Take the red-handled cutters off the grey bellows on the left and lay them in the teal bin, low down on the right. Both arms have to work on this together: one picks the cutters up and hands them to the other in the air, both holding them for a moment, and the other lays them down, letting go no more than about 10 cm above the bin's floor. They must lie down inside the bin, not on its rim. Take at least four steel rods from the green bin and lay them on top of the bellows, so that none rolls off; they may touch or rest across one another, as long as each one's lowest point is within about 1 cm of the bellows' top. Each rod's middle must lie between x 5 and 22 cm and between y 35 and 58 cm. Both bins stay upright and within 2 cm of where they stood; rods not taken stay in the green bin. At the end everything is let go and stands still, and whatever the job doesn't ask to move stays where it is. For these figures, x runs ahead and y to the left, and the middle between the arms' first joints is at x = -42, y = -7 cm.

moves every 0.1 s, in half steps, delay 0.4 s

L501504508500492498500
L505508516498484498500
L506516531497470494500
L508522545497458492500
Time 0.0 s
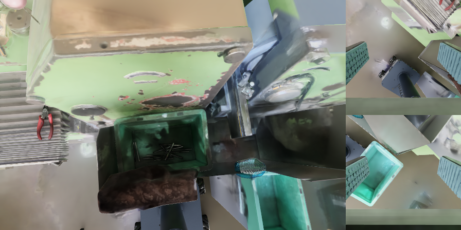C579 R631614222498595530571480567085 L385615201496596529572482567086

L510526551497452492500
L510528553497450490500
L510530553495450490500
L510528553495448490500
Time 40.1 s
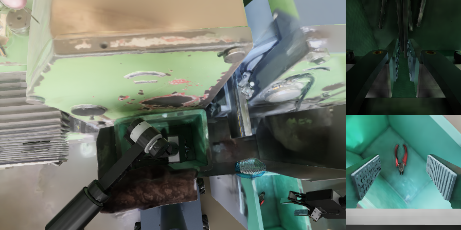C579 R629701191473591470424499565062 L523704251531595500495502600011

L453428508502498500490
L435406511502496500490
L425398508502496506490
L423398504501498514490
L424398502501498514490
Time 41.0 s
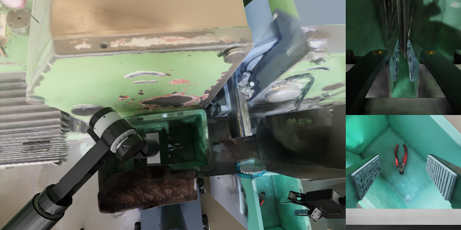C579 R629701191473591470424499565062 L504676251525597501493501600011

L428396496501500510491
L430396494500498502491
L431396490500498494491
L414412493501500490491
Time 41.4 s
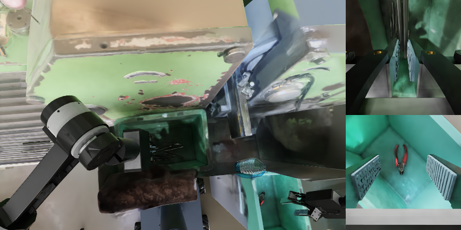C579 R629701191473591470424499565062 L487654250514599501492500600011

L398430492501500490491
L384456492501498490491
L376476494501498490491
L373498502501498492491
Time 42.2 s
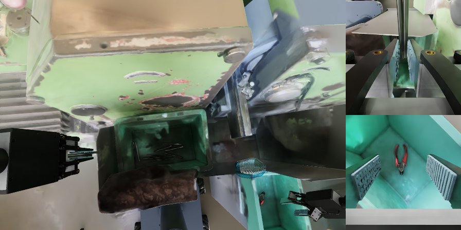C579 R629701191473591470424499565062 L447623247521598502492499600010

L404568540
L408574545498498496491
L412578547498498494491
L424580540
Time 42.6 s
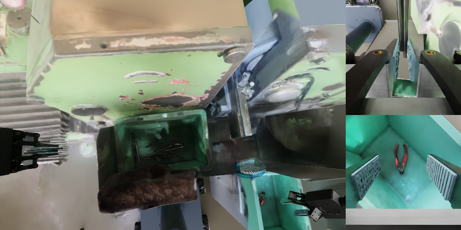C579 R629701191473591470424499565062 L422631251526597503493499600010

L435580531500498496491
L458572519
L477564506
L492542501
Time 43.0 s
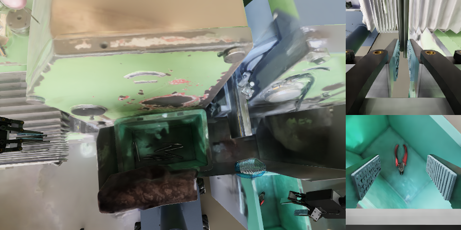C579 R629701191473591470424499565062 L402647261530595503492500600010

L498524500
L500512500
hold
hold
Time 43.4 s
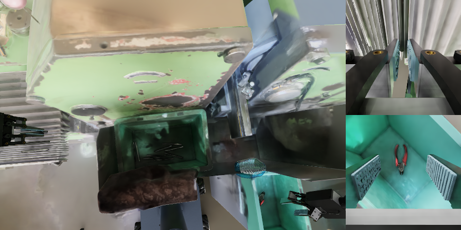C579 R629701191473591470424499565062 L394662264531595503491500600010

hold
L500502500
L500504500
L500502500500500500514
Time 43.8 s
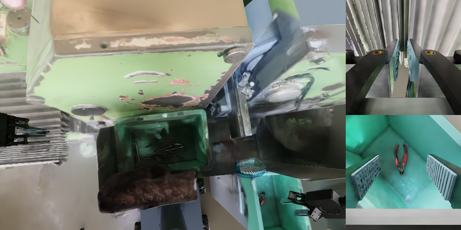C579 R629701191473591470424499565062 L394664265531595503491500600010

L500500500500500500512
L500500500500500500511
L500498500
L500478500
L500458500
L498452494499500516520
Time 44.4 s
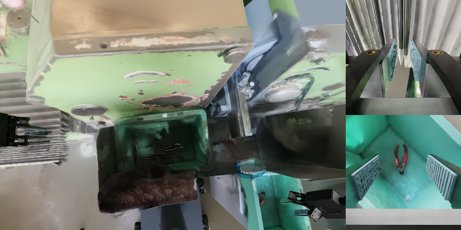C579 R629701191473591470424499565062 L394664265531595503491500600019

L499452490498500530520
L499452488497502532531
L497452488498500530521
L501460490498500526524
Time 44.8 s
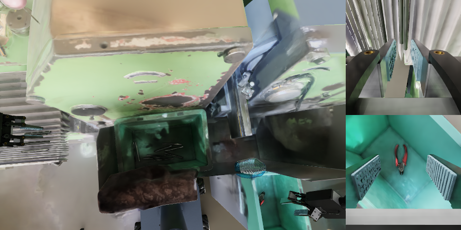C579 R629701191473591470424499565062 L393659264529596503491500600023

L501468492498502522514
L500482496499502510509
L500494500
L500500500
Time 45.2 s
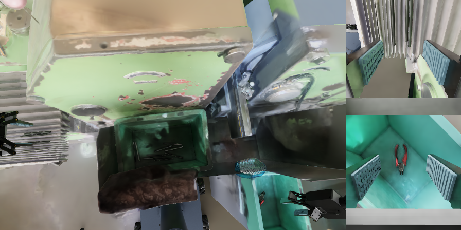C579 R629701191473591470424499565062 L393649262507600501491500600056

hold
hold
hold
hold
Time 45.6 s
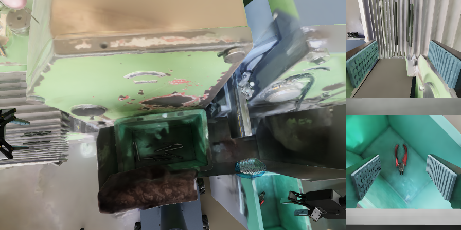C579 R629701191473591470424499565062 L394646261500600500492500600066

hold
hold
hold
hold
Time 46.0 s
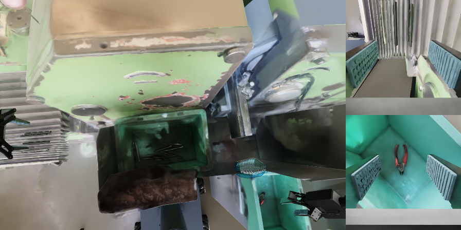C579 R629701191473591470424499565062 L394646261500600500492500600066

hold
hold
hold
hold
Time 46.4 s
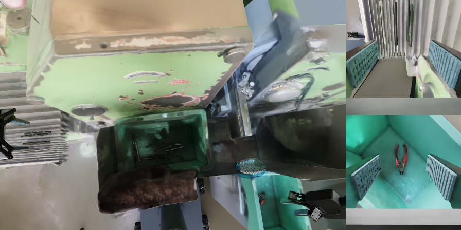C579 R629701191473591470424499565062 L394646261500600500492500600066

hold
hold
hold
hold
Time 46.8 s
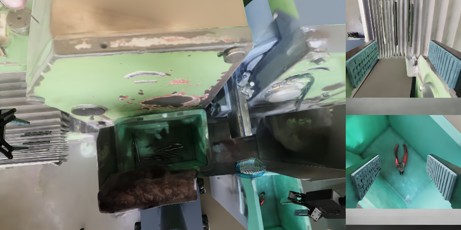C579 R629701191473591470424499565062 L394646261500600500492500600066

done
